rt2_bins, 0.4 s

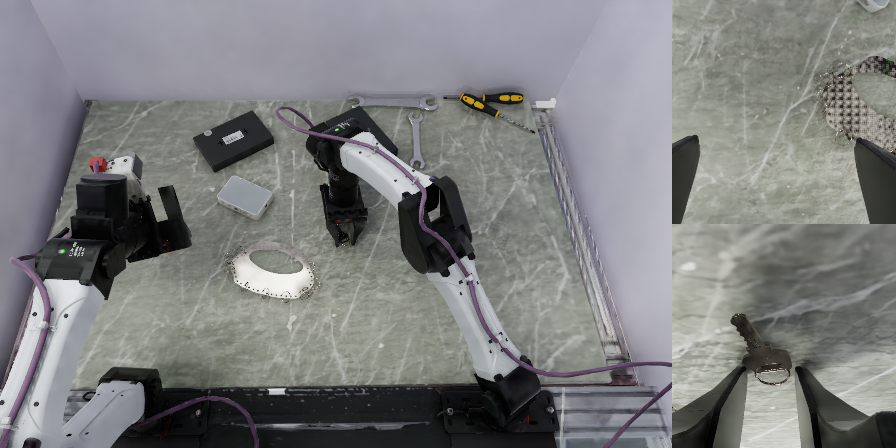R 351 -41 12, -13 -1 -99, 12 -99 0, 28. L 253 280 190, 71 -4 -71, 15 -97 21, 88. Camera -177 10 952, 51 -3 -86, -1 -100 3

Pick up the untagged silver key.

0 128 128 128 128 128 128 175 128 128 128 128 128 128 0
